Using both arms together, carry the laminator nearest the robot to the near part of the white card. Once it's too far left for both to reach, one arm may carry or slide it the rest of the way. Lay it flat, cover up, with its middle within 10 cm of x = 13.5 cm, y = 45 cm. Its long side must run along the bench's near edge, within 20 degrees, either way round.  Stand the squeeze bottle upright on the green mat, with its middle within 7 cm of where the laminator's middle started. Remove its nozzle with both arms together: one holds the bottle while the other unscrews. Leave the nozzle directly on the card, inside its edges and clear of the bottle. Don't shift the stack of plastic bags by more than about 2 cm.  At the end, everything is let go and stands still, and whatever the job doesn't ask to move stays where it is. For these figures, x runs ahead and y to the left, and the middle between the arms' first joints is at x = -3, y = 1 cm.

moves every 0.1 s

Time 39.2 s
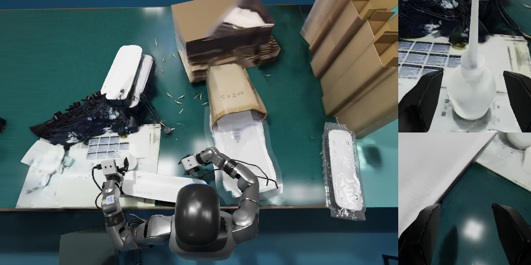C565 R478733313422559477459481589049e546698292 L407716324489543590599498514059e427706244

R522495494497506505500 L500508514
R522494495497506505500 L499508511
R528496496496508506500 L499507511
R537497496495510507500 L499507514
R522495497498506506500 L500505510
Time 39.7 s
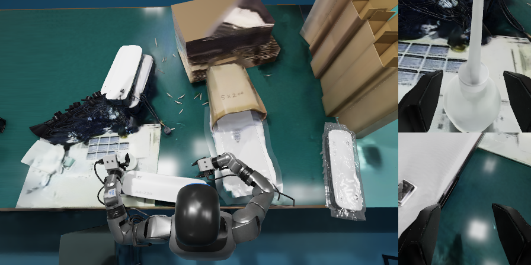C565 R492733311417553483472486595049e560699284 L406719329488543589599498514059e427706248

R522494497498507506500 L500503505
R529496496497509506500 L500501502
R539498496496511506500 L501499502
R524495498498507506500 L501498502
R521499491498507506500e512502476 L502498502501500501460
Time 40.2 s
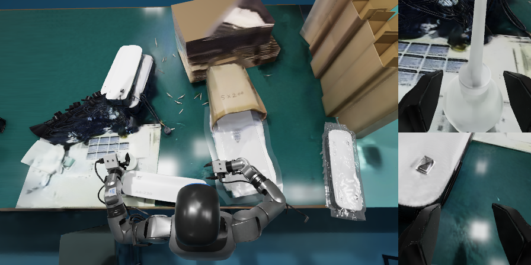C565 R505733309412547492485489598049e568698274 L406720330488544589599498514051e427706249

R524504483496510507500 L501499501500500501460
R530506480495513506500 L501499501500500500460
R520505476497512507500 L501495501500500500475
R512508470497511507500 L501491501500500500475
R506509469498509506500 L501488501500500500475
